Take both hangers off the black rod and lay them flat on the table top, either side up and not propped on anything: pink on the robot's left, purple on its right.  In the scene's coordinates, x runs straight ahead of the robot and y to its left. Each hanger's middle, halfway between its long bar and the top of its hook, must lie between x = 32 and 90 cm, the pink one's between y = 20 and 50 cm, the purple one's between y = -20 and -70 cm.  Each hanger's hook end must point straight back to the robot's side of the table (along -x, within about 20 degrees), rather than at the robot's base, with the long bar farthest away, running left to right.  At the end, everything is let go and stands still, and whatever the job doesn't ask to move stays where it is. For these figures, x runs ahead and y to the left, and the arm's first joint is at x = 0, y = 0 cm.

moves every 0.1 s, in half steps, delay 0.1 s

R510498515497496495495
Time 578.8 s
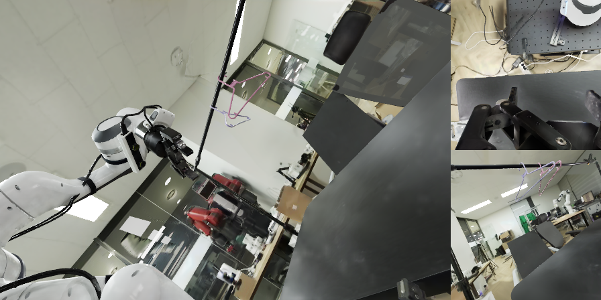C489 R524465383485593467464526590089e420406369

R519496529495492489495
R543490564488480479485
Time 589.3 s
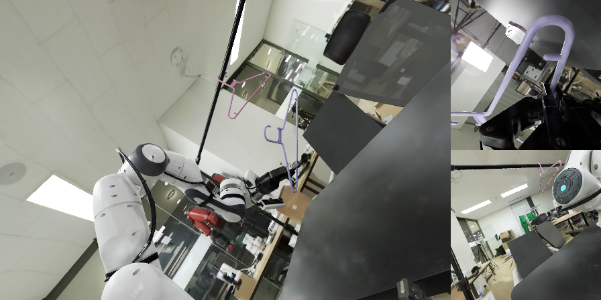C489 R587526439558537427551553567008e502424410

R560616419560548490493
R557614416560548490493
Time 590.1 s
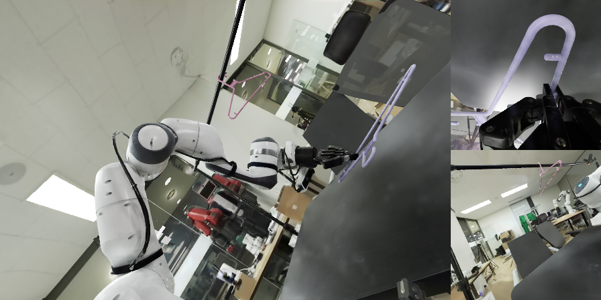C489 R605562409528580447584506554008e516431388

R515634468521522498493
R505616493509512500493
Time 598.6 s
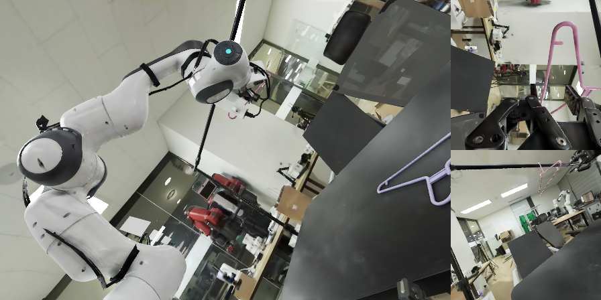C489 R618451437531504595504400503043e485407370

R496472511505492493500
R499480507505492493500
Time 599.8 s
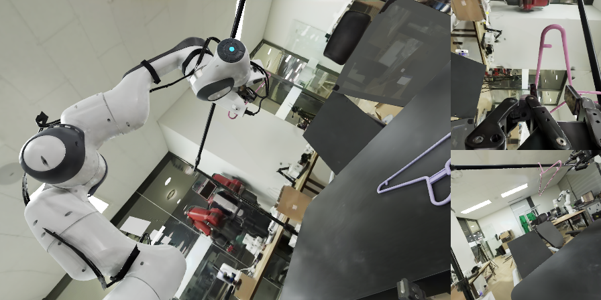C489 R618447438527499596499400499043e487408368

hold
R505502515
R512504532
R522506567
R534508595
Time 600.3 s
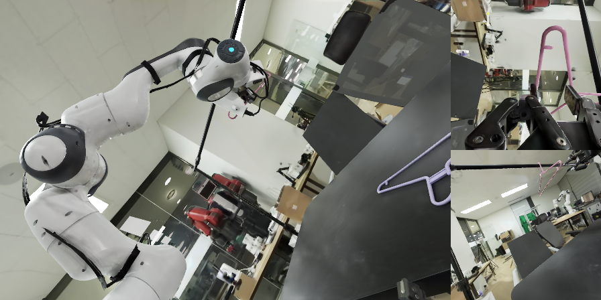C489 R618447439527499596499400499043e487408368

R541506609
R544506607
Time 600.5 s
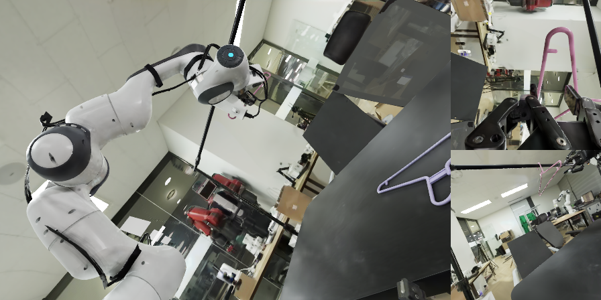C489 R619448447526501596499400501043e489409369

R543504586
R541504565
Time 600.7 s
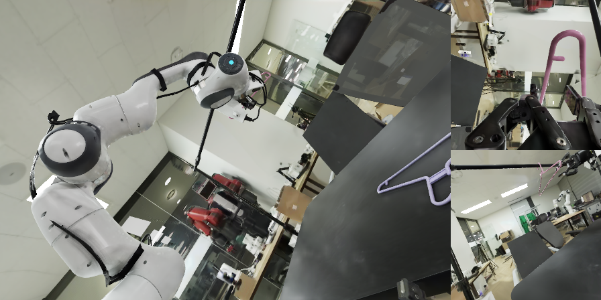C489 R621448456526501597499400502043e492410371

R534502537
R527504518
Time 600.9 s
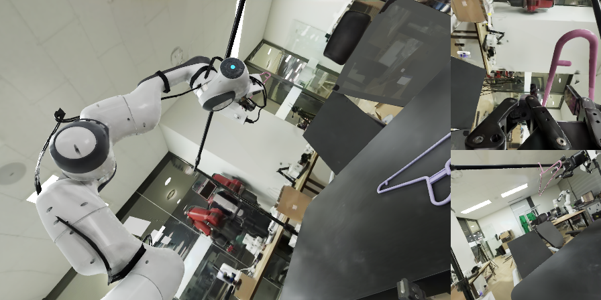C489 R623448460526501597499400501043e494411371

R521504507
R517504503
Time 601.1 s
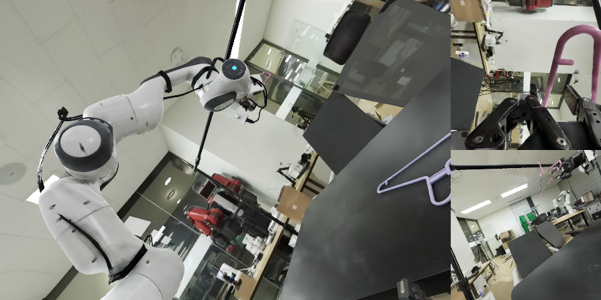C489 R623448461526500597499400501043e495412371

R513506505501502502460
R512506505501502502460
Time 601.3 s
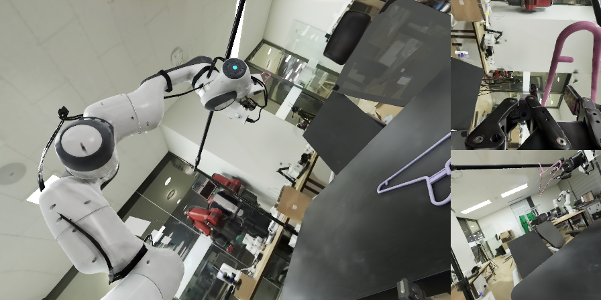C489 R624447461526500597499400500041e496413371

R510506506501502502461
R507506505500500500470
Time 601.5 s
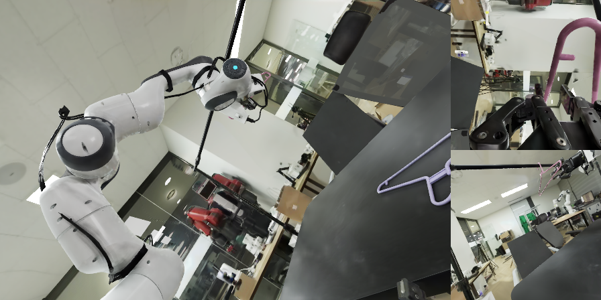C489 R625448461527500596499400500030e496413371

R504502503500500500479
R503500501500500500488
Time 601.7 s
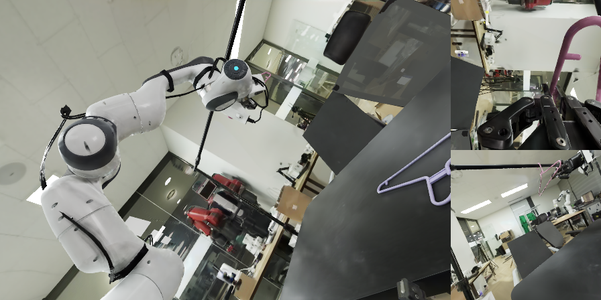C489 R625448462527500596500400500012e497413371

R501500497498500501493
R501500497498500501493
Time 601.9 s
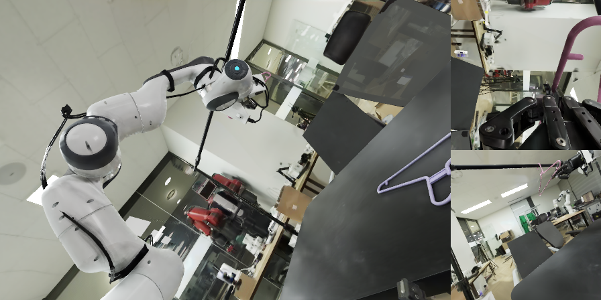C489 R626448462527499596500400499008e497414371

R499500498498500501493
hold
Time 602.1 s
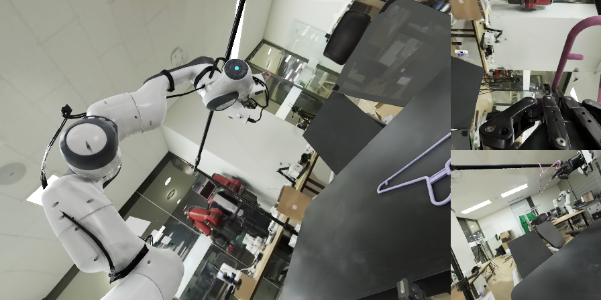C489 R626448462527500596500400500007e497414371

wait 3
R497484499
R497466499
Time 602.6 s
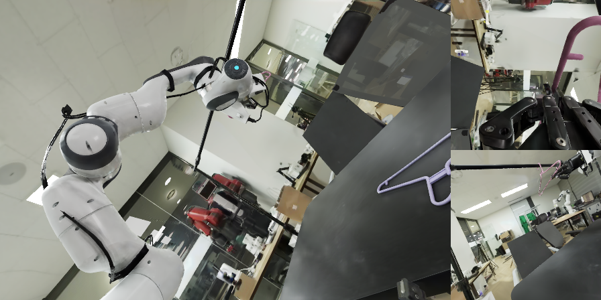C489 R626448462527500596500400500007e497414371

R497452499
R496442500
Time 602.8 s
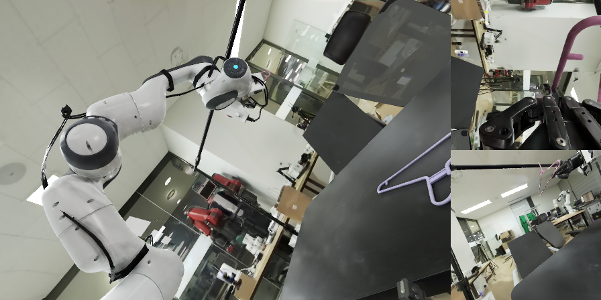C489 R626446462527500596500400500007e497414371

R491456500
R491472500
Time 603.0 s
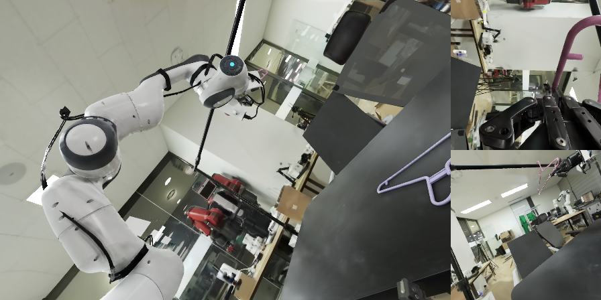C489 R627443462527499596500400499007e497413371

R490490498
R490498498
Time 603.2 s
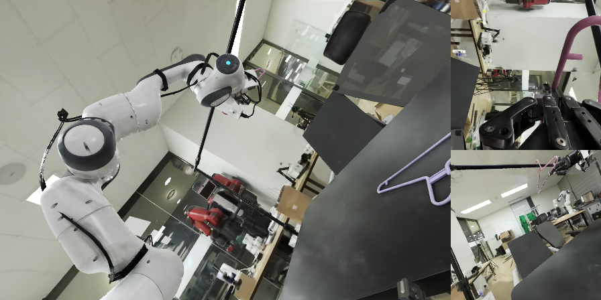C489 R627440462527499596500400500007e496413372

R492500497
R492500497
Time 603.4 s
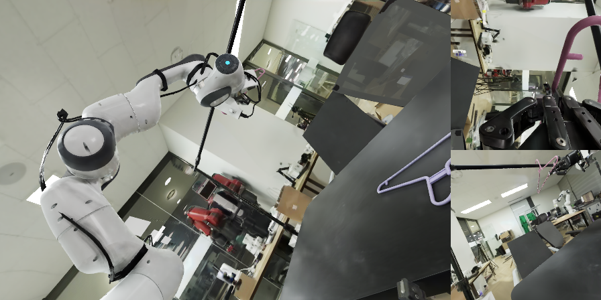C489 R627440462527500596500400500007e496412372

R492500497
R490500498
R491502500
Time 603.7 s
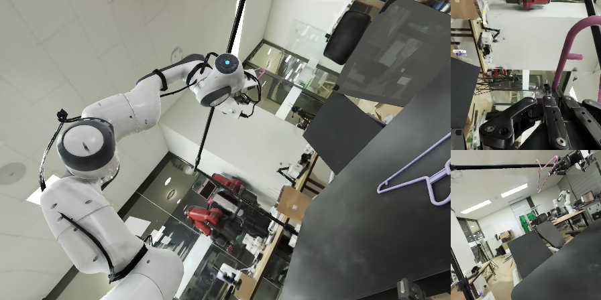C489 R627440462527500596500400500007e496412372

R491504500
R493504499
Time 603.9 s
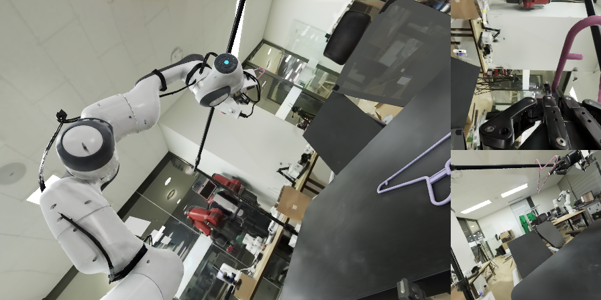C489 R626440462527500596500400500007e495412372

R495504498
R497500499
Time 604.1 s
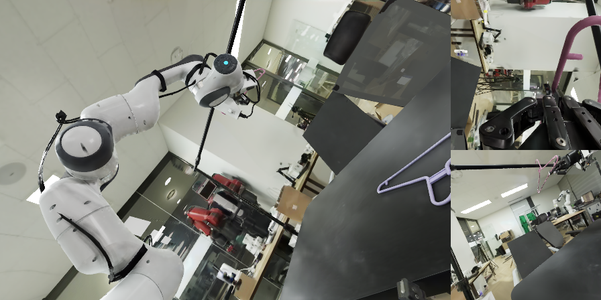C489 R626440462527501596500400501007e495412372

hold
hold
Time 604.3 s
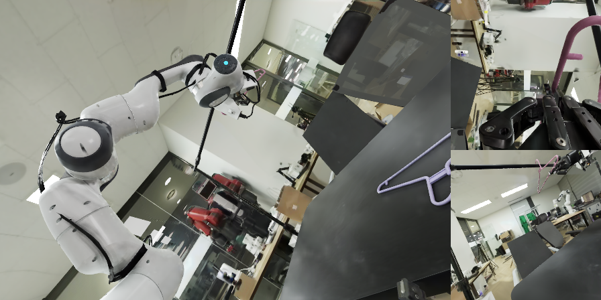C489 R626440462527501596500400501007e495412372

hold
R484498490
R468498480
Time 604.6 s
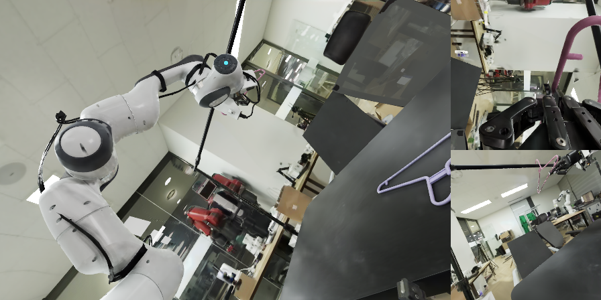C489 R625440462527501596500400501007e494412372

R442498464
R420498451
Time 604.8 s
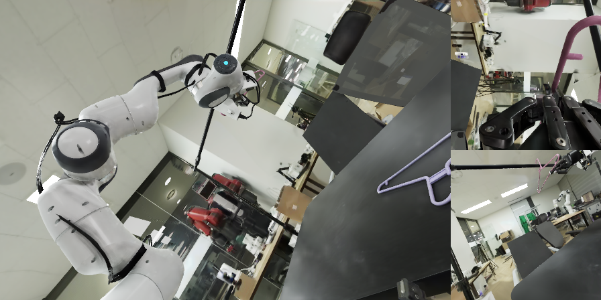C489 R623440461526500597501400500007e493411373

R405512449498500492493
R396528451495498485493
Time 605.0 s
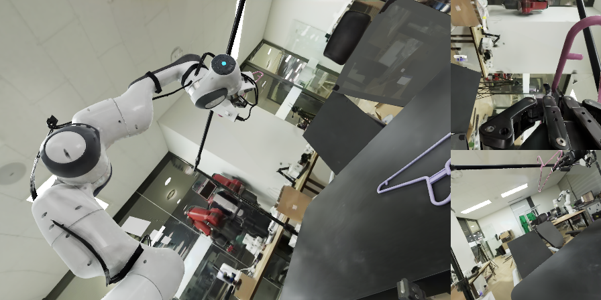C489 R618440458525499597502400499007e488408373

R403574481488490466493
R416612506484482450493
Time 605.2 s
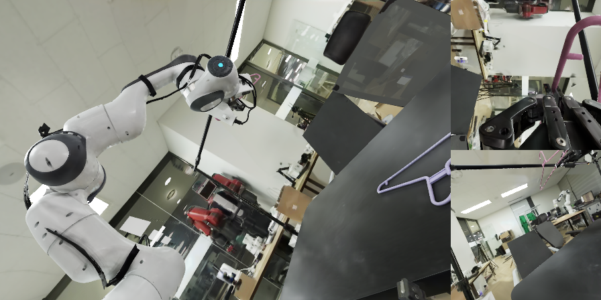C489 R611442454523500597498400500007e482405375

R427642529483472439493
R435656539482466433493
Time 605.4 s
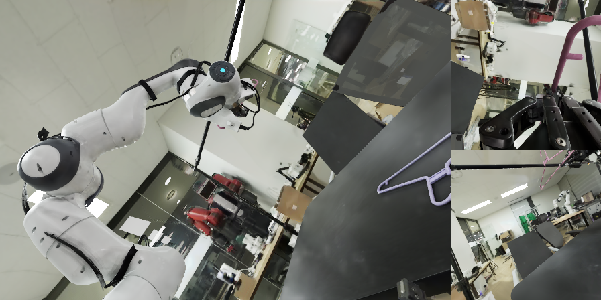C489 R604450454519503598486401505007e480404376

R443660548483460430493
R451658554485458429493
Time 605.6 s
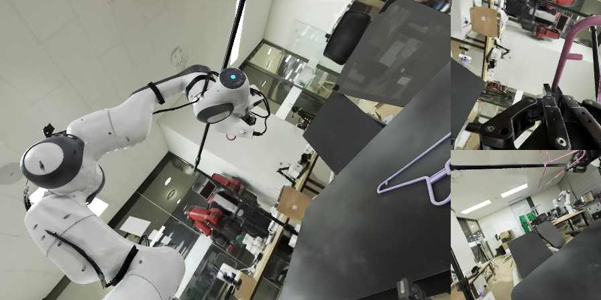C489 R598462456511507599471405510007e483405375

R455656558487458428493
R460658560486458427493
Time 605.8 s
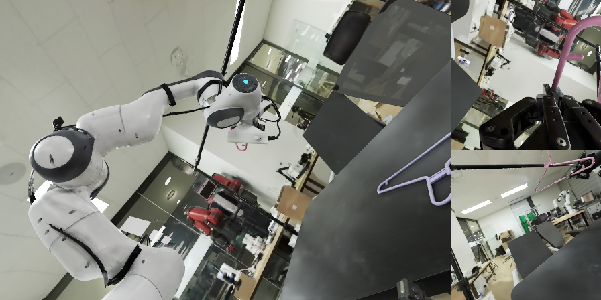C489 R592475459502512599455412511007e488408373

R465660564483460426493
R470662571480460427493
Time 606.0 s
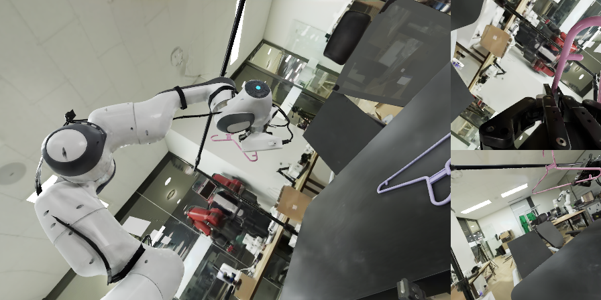C489 R587487462494517598439421510007e493411371

R473662576479460426493
R475662580477458427493
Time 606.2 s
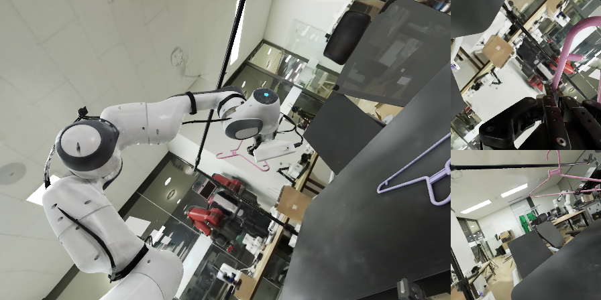C489 R583499466487525596427433508007e498414372

R476662579476456429493
R478662578474456430493
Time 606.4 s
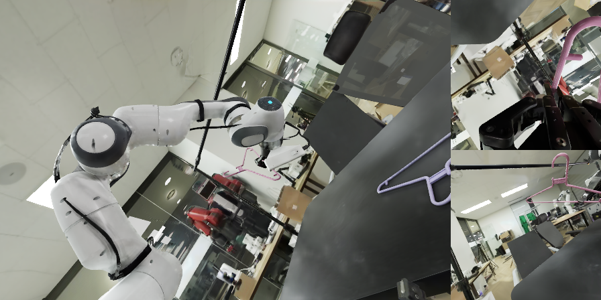C489 R578512470482534592416446504007e502417374

R482662576473454433493
R484662575472452436493
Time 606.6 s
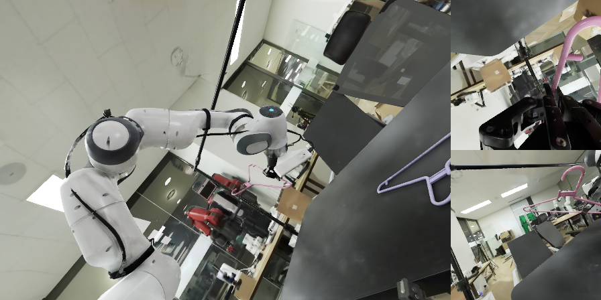C489 R575524474478545587408460498007e505419377

R485660572470450439493
R486660572466450441493
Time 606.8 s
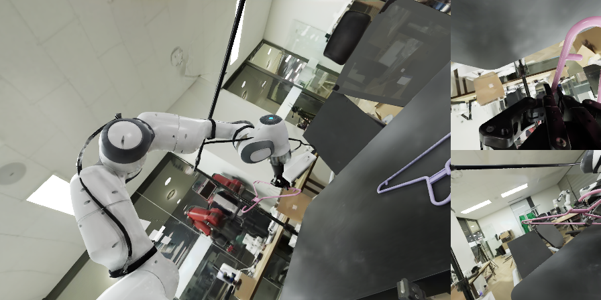C489 R572536478476556579404473490007e508422381

R490660570464448444493
R490658570463448447493
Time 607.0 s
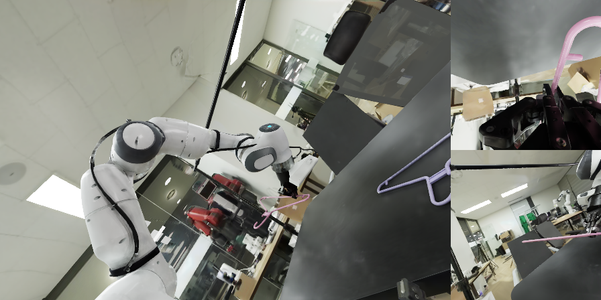C489 R570544480475564572403481483007e511424385

R493662566465452452493
R495666563469458460493
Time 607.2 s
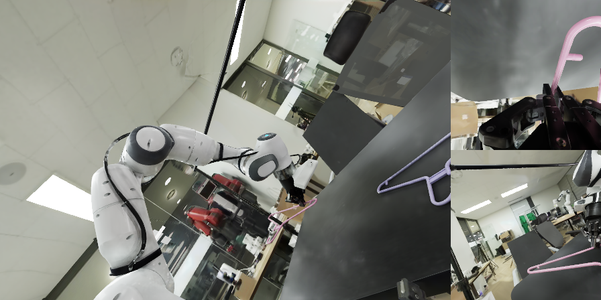C489 R567558484475578558405493470007e513429393

R503656550480470472493
R510642542488480481493
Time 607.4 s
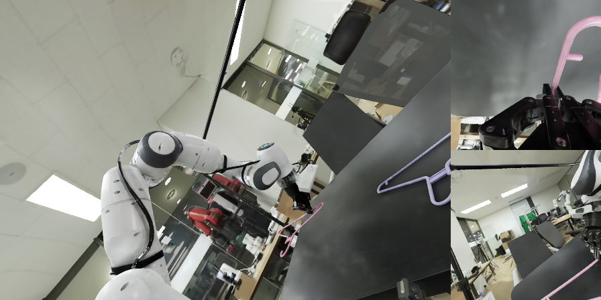C489 R565566486477583550408497462007e514431399

R516618532497490490493
R519598529501494493493
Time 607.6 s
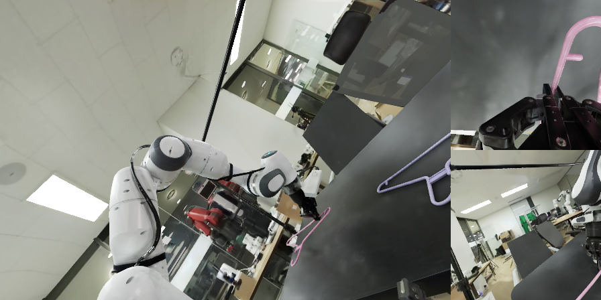C489 R564576487478587544410499457007e516437404

R519566529504494494493
R515544530505494493493
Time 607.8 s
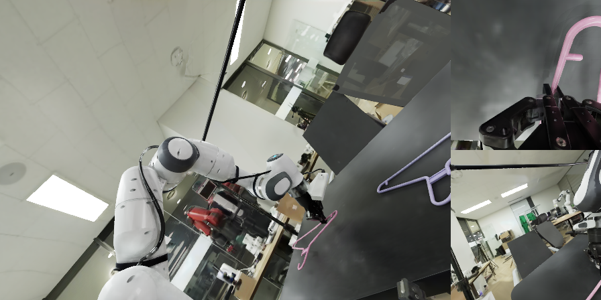C489 R565584487479588543410499457007e519442406

R510528533505492493493
R507520532505492493493
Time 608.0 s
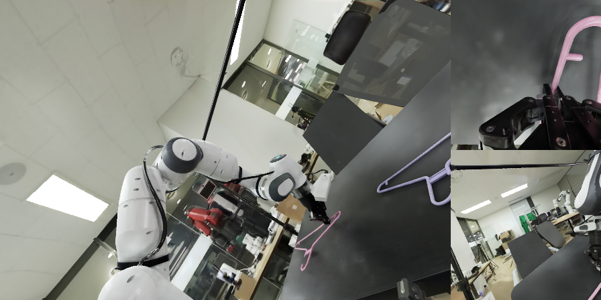C489 R566586487479588543410499457007e520444406

R504518531505492493493
R502520530504492494493
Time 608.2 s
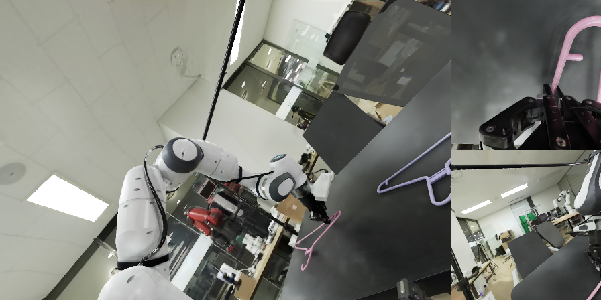C489 R566585487479588543410499457007e520444406

R499520530504494496493
R498516523
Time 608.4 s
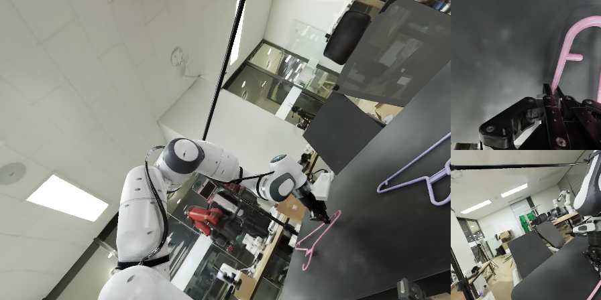C489 R566586489480588543411501455007e520445407

R500510513
R503504505
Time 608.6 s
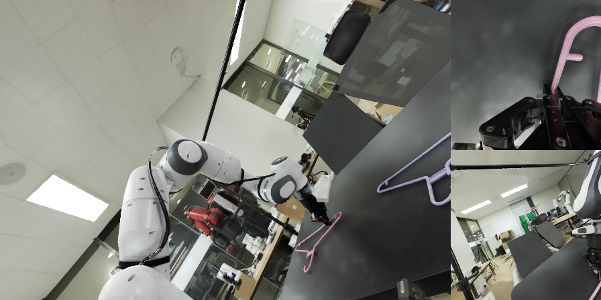C489 R566588491480588544411502454007e521447408

hold
hold
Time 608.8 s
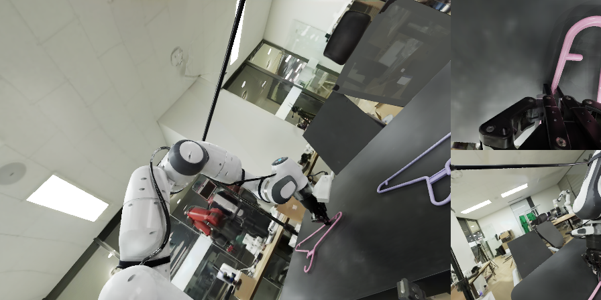C489 R566588491480587544411503454007e521447408

R498500496
R497500495
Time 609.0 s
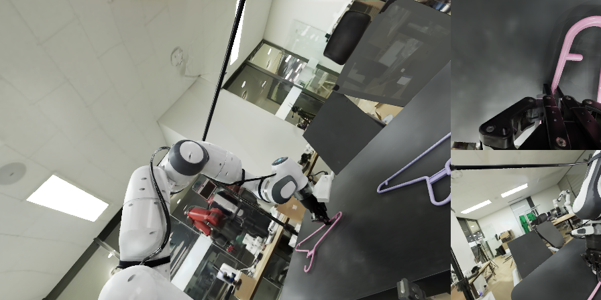C489 R566588491480587544411503454007e521448408

R497500495500500500523
R497500495500500500523
